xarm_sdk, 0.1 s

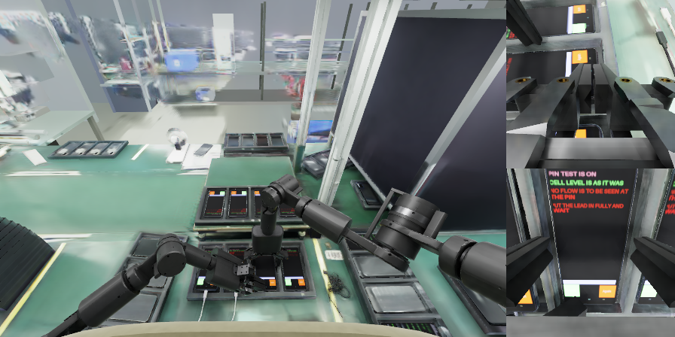R 496 -47 21, 0 0 -100, 2 -100 0, 76. L 416 -25 37, 1 -71 -70, -100 3 -5, 3. Base. Camera 113 0 753, 80 0 -61, 0 -100 0
right.set_servo_cartesian([495.5, -47.3, 21.1, 179.8, 0.2, 1.3])
right.set_gripper_position(835)
left.set_servo_cartesian([416.5, -25.3, 37.1, -175.7, -45.2, -94.9])
left.set_gripper_position(29)
base.move(0.0, 0.0, 0.0)

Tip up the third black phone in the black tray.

right.set_gripper_position(850)
left.set_servo_cartesian([413.9, -26.7, 37.9, -175.6, -45.3, -94.9])
left.set_gripper_position(55)
